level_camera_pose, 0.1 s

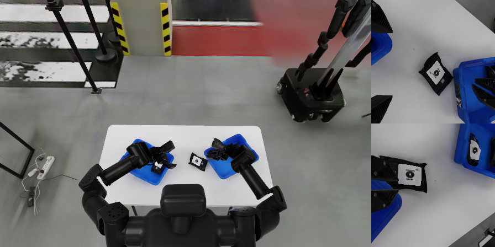R 158 1296 636, -55 79 28, 33 -11 94, 14. L -74 1277 601, 50 82 27, 39 7 -92, 94. Camera 1431, 0 82 57, 100 0 0
R540824409445579528533489594014 L481819400550582527539507408094

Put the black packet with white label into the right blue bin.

R542824409446579530535489593000 L480820400549583528540506409094
